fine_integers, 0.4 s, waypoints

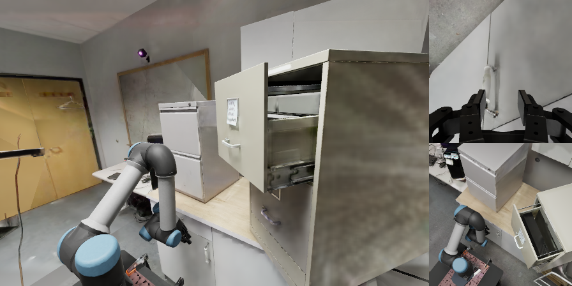R 466 72 -130, 37 -33 -87, 70 71 3, 36. Camera -163 -590 669, 80 55 -23, 55 -83 -6
46647,7205,-13048,10199,24449,-2271,3625

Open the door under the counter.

45714,863,-15981,4134,27899,-882,3636
